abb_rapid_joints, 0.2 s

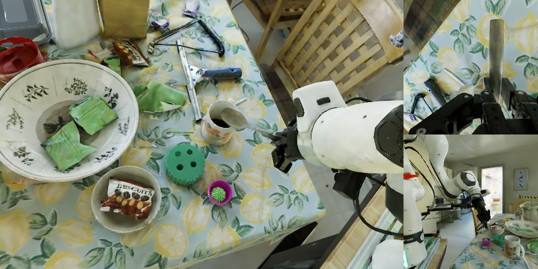R joints 1 -16 12 -163 -47 155 34, 399 48 175, 32 -28 -91, -28 89 -37, 14. Camera 379 432 720, 22 -43 -88, -69 -70 17
MoveAbsJ [0.7,-15.6,11.5,-163.1,-46.6,155.3,34.3], vmax, fine, tool0;
g_MoveTo 14.2;

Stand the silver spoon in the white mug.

MoveAbsJ [0.8,-15.2,12.1,-159.8,-51.8,151.6,23.8], vmax, fine, tool0;
g_MoveTo 0.0;
